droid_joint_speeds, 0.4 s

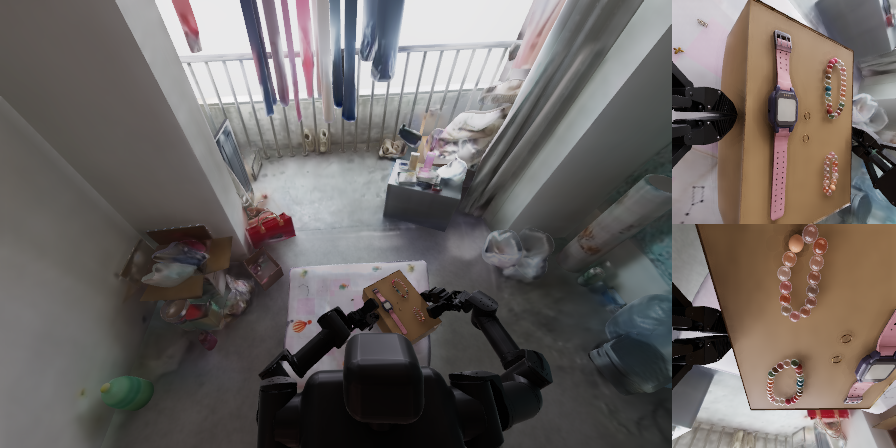R joints -18 -55 28 -75 36 -28 36, 498 -345 158, 49 38 -79, 71 36 61, 0. L joints -22 18 -51 -106 13 58 -15, 403 -98 146, 33 -61 -73, -88 -47 0, 0. Camera -42 78 1361, 65 0 -76, -3 -100 -2

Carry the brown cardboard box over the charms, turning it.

[-0.02, 0.01, 0.01, 0.03, 0.01, -0.03, 0.00, 1.00, -0.03, 0.03, -0.03, 0.00, 0.10, -0.01, 0.09, 1.00]
